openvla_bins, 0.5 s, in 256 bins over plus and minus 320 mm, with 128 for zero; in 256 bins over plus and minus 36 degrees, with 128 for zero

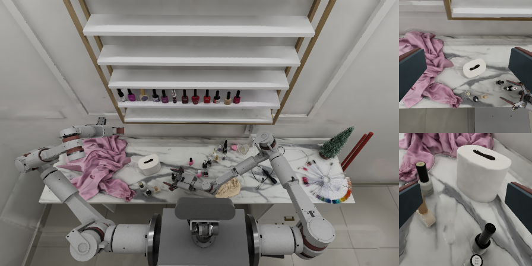R -188 252 1287, -81 -11 58, 41 -80 43, 78. L -376 -10 963, 2 -3 100, 100 -1 -2, 78. Camera 1359, 1 -55 -83

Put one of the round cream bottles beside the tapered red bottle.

112 148 121 118 107 125 255 128 128 128 128 128 128 255
